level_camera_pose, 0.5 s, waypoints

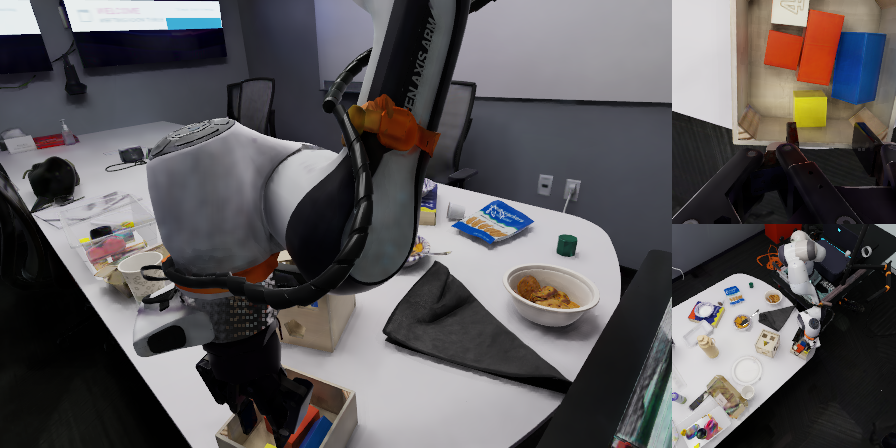R -114 395 300, 1 100 2, 90 0 -44, 44. Camera 483, -3 42 91, 100 8 0
R471599325501600502590500456044

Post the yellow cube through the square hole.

R470601325500600501590500457044
